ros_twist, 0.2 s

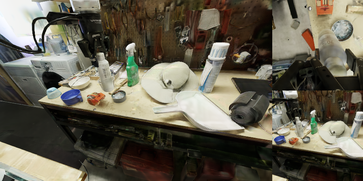R 427 -315 243, -4 1 -100, 98 -17 -4, 50. Camera 66 -585 378, 78 27 -56, 28 -96 -8

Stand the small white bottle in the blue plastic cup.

twist: {linear: {x: -0.008, y: 0.132, z: 0.008}, angular: {x: 0.01, y: -0.01, z: -0.01}}
gripper: {position: 0.010}
